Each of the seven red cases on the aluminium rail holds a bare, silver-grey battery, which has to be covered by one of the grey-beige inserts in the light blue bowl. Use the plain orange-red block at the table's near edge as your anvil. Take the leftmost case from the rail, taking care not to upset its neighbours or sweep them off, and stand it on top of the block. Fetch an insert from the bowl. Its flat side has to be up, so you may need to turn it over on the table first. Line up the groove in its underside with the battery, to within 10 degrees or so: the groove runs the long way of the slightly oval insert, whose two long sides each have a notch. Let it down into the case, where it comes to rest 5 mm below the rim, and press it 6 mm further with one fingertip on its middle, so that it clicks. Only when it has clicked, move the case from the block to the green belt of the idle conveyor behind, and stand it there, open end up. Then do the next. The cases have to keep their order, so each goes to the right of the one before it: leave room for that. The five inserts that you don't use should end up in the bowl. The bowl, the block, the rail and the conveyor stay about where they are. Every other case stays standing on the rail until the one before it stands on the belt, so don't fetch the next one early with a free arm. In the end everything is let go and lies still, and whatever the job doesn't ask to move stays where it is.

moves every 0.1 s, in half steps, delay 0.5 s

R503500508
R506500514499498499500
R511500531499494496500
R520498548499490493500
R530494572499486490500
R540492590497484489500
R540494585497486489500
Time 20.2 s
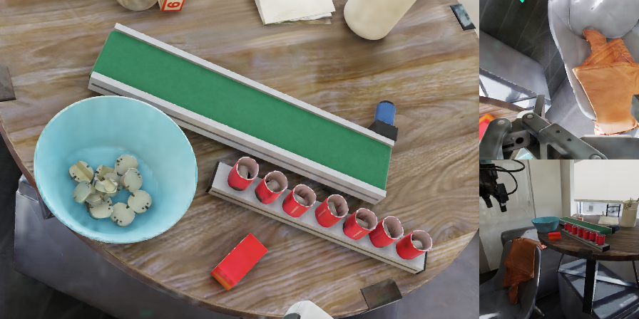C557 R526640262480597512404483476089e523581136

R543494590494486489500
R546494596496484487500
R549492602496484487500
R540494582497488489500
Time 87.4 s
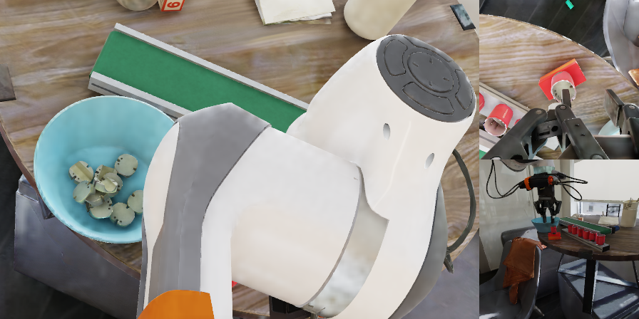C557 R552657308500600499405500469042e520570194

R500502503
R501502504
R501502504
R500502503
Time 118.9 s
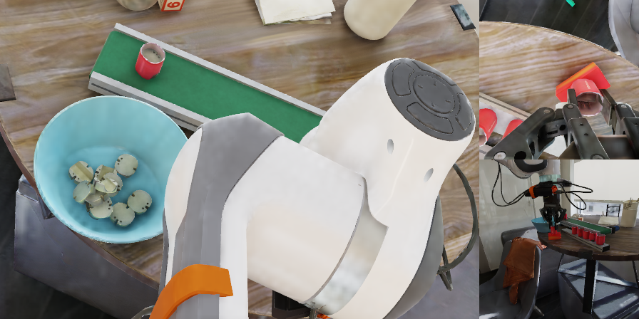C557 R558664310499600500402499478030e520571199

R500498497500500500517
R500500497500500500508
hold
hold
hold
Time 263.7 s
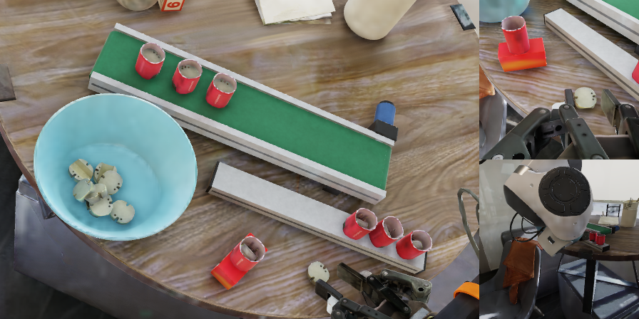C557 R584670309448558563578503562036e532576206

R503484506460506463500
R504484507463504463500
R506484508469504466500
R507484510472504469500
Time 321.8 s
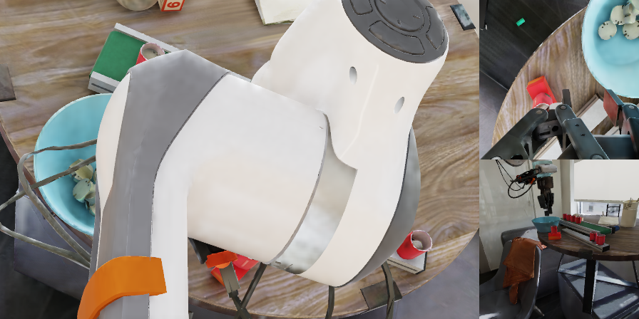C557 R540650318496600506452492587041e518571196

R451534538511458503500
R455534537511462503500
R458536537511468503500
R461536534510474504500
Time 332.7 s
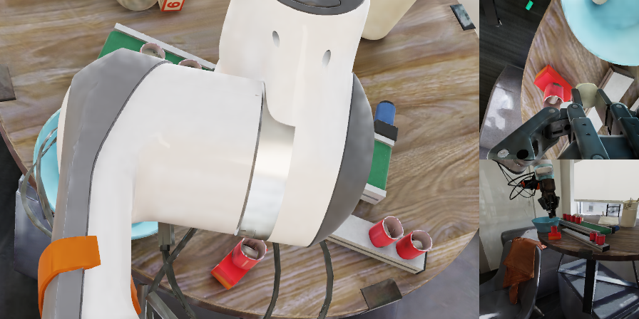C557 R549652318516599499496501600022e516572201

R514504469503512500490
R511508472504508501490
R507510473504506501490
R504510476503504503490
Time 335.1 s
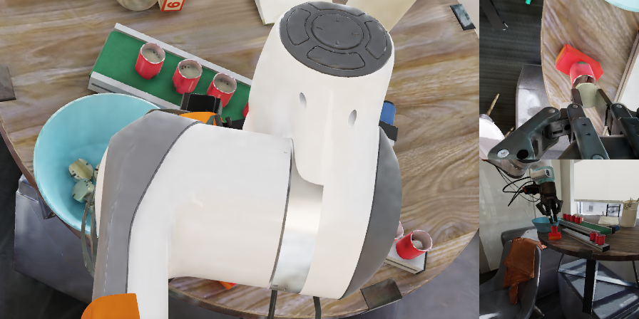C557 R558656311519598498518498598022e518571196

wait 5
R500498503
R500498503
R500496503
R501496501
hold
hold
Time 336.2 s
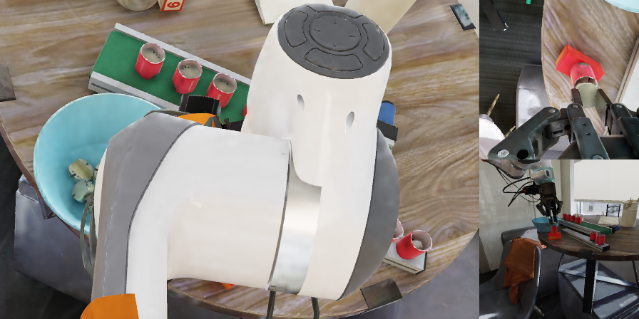C557 R557657311519598498518499598022e518571197

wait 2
R501506499500506500490
R501512499500512500490
R501510499500512500490
R501508499499508501490
R501504499
hold
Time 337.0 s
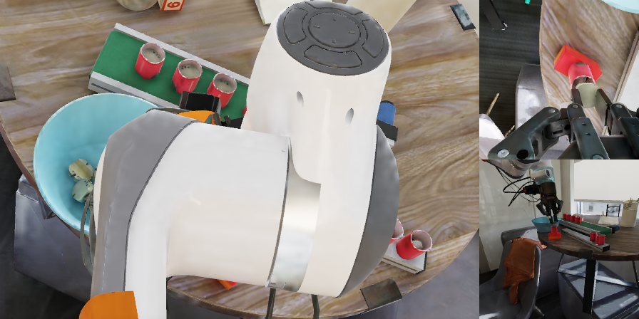C557 R558657311520598498518498598022e518571197

hold
hold
hold
hold
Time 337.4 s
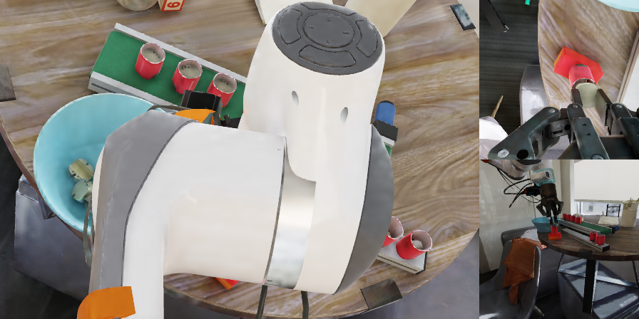C557 R558658312520598497523498597022e518571198

R499500496
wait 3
R496502501
R497500500
hold
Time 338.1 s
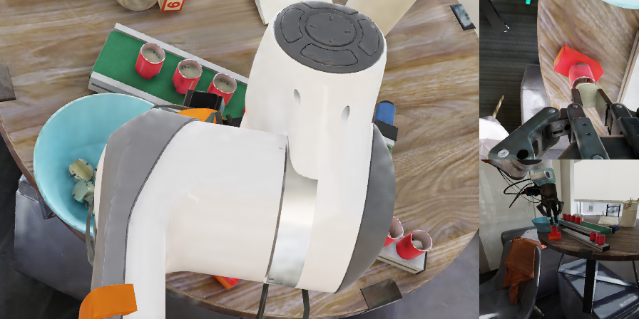C557 R558658311520598497523499597022e518571198

R497504500
R497508500
R497508500
R497506500
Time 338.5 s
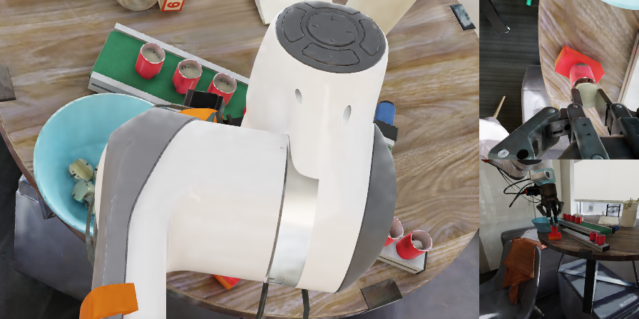C557 R558658311519598496524499597022e518571198

R497506500
R497504500
hold
hold
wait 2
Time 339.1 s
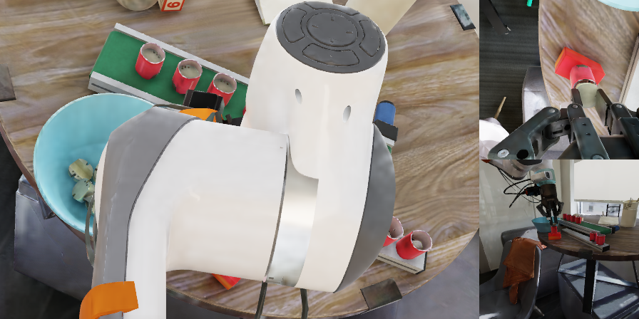C557 R557659311519598496524499597022e518571198

R496504501
R493504501
R496504501
R496502501
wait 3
R501504501
R501506501
R500504500
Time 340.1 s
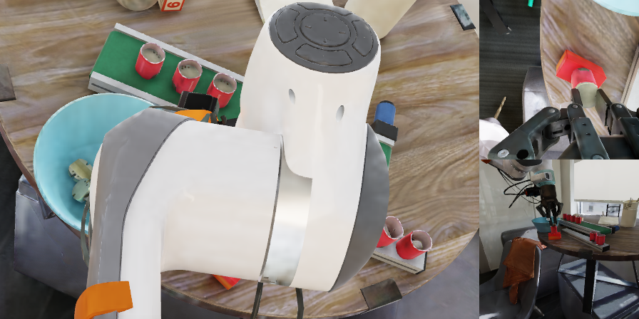C557 R557659311519598496523500597022e518571198

R503502500
R503502500
R503500500
hold
R503500500501500499519
R503500500501500499519
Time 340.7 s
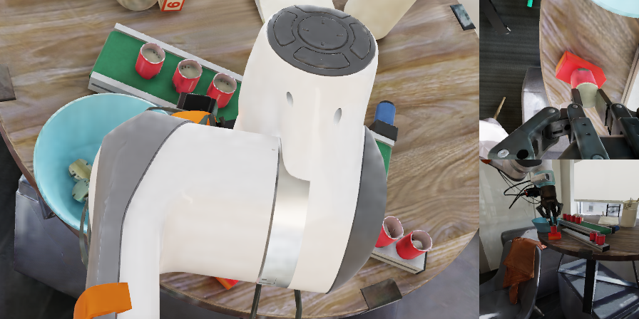C557 R557660311519598496523499597022e518571198

R501500499501500499519
R503498497501502499511
R503498497
R503496497
R503496497
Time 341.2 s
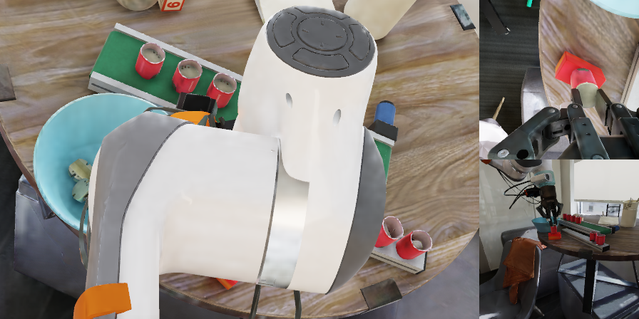C557 R556660312519598497523499597030e518571198

R500498497
R500498497
hold
hold
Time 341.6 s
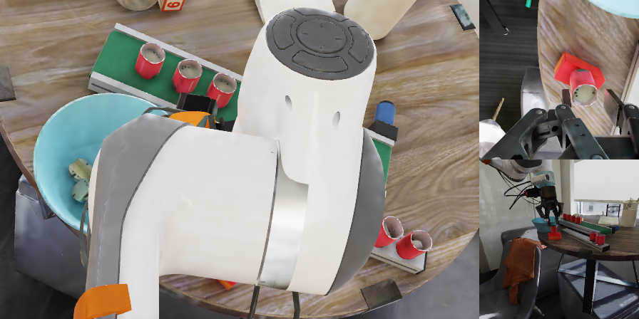C557 R557660312519598497524498597041e518571198

hold
R501492501
R500486500
R499478501
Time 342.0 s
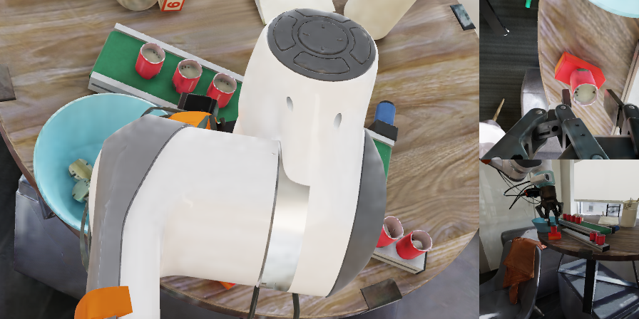C557 R557660311519598497524498597041e518571198

R499472501499498501500
R500474506499498507500
R501476510499498513500
R501484516499498518500
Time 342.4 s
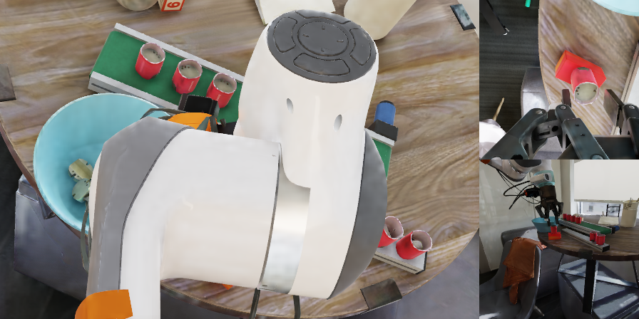C557 R557659311519598497524498597041e518571197

R500490520499498524500
R500496523497498523500
R500500525496498521500
R500504525496496518500
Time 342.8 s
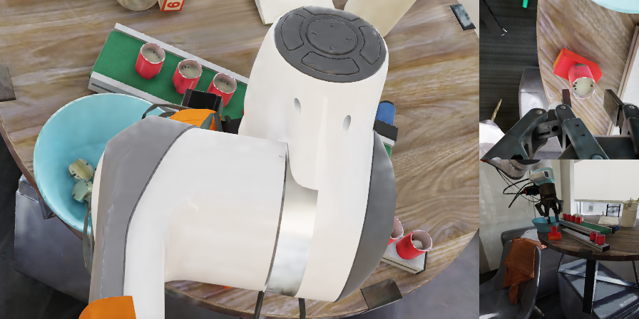C557 R557657312519598499524496597041e518571196

R499506527497496517500
R499506524496496516500
R500504523496496513500
R499504521494496511500
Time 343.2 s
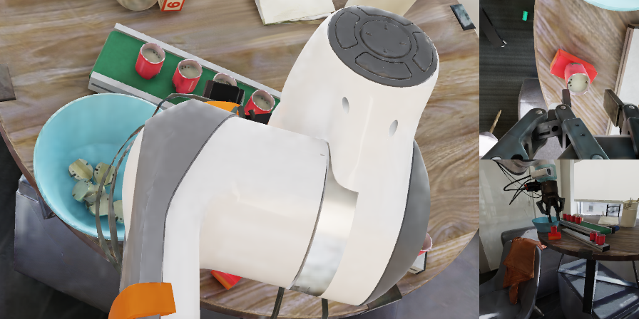C557 R558655313510599501525496597041e519571197

R499506521496496510500
R496504518496496510500
R497504517496496507500
R497502514496496507500
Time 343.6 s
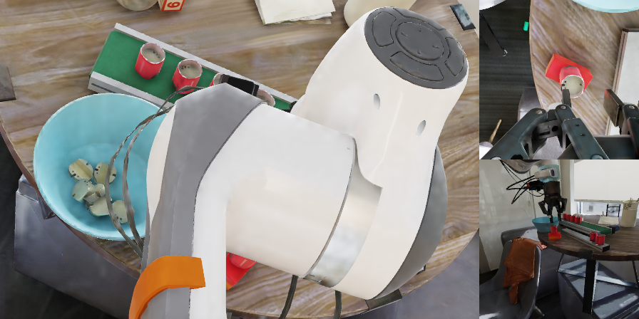C557 R558656315505600502525497597041e519571199

R497500514496496507500
R496500513496496507500
R496500513496496507500
R499500513497498506500
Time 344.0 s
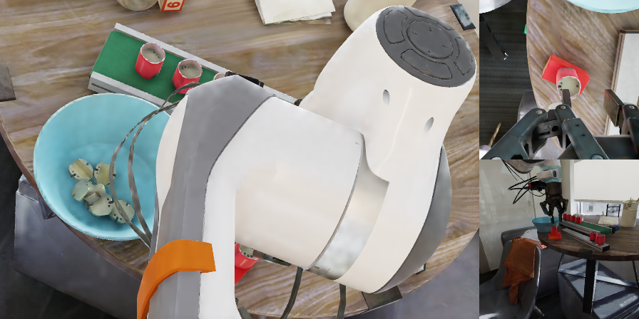C557 R558657316503600502525497597041e519572201

R501500510
R501500507
hold
hold
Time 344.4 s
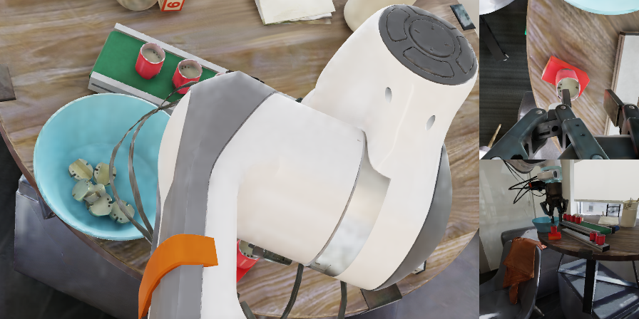C557 R558657316501600501524498597041e519572202

R499498496
R499498496
R499498496
R499498496
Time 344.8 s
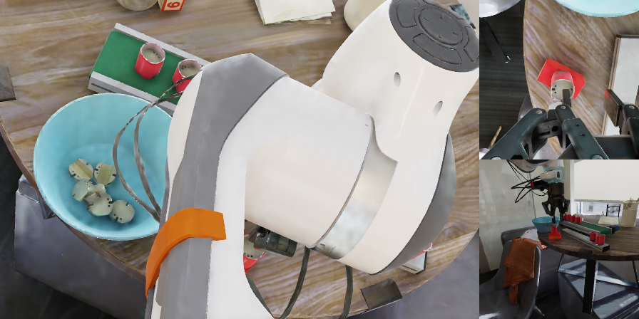C557 R558657318500600500523500597041e519573204

R499498496
R499498496
R499498496
R499498496
R499498496
R499500496
R499502496
R499502496
R499504496
hold
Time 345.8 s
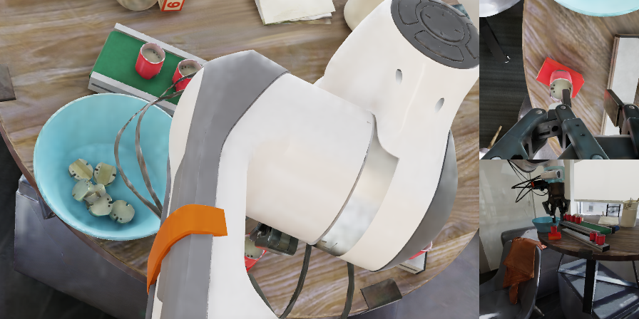C557 R558657318500600500524500597041e519573205

hold
hold
hold
hold
hold
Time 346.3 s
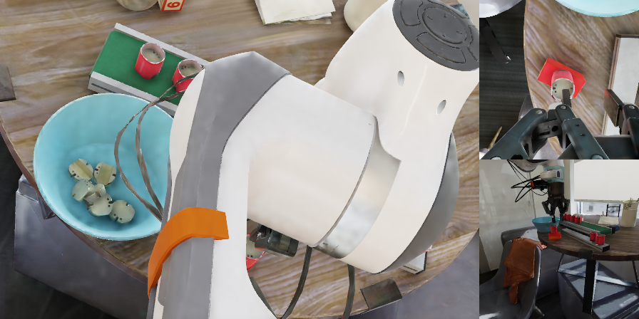C557 R558657317500600500524500597041e519573204

R500506503
R499512504
R499518504
R500520506
R500518508
R500512508
R501508510
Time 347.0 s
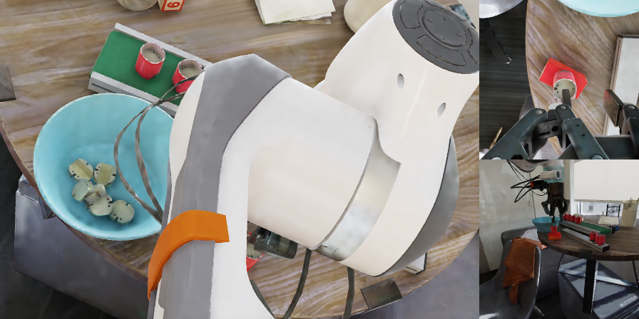C557 R558657317499600500524500597041e519573204

R500504511
R500504511
R500504511
R500504508
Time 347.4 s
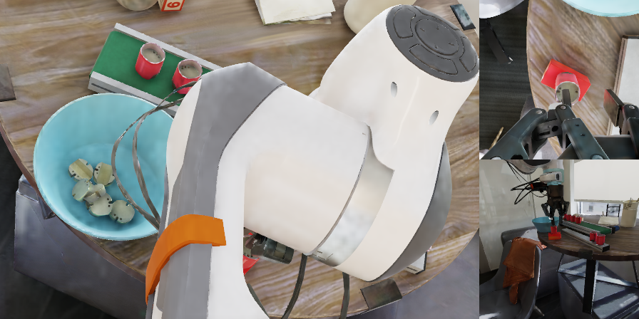C557 R558659316499600500524501597041e519573204

R500504506
R500504506
R501504504
hold
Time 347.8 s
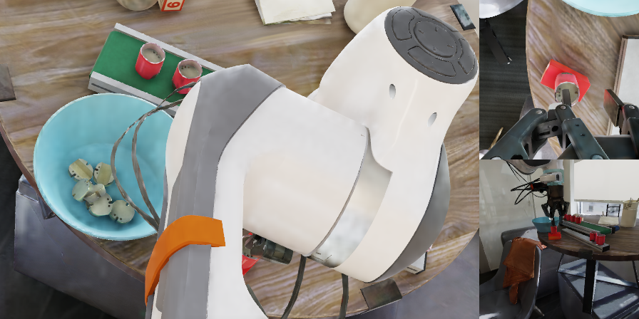C557 R558659317499600500524500597041e519573204

hold
hold
hold
hold
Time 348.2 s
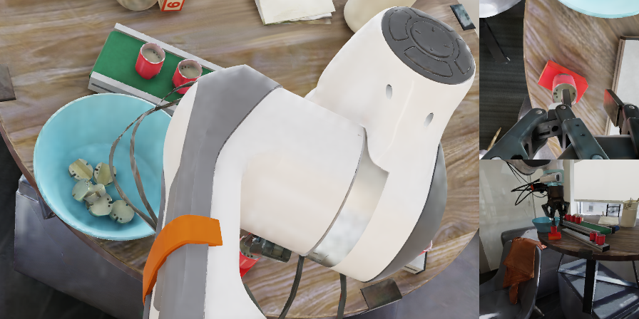C557 R558660317500600501523500597041e519573204

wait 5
R500504500
R500510500
R500514500
R500518500
R500520500
R499520499
R500518497
R499518496
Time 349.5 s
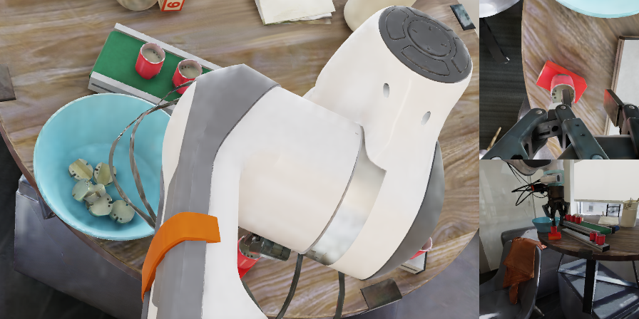C557 R558660317500600500524500597041e518573205

R499516496
R497516494
R497516494
R497514494
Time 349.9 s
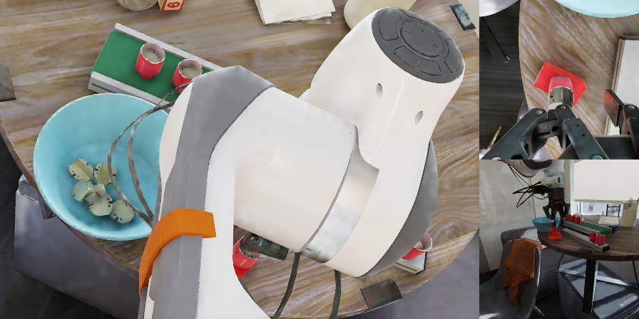C557 R558662318501600500524500597041e518573206

R497514494
R497514494
R499514493
R500508494
R500504494
R500504494
R500498494
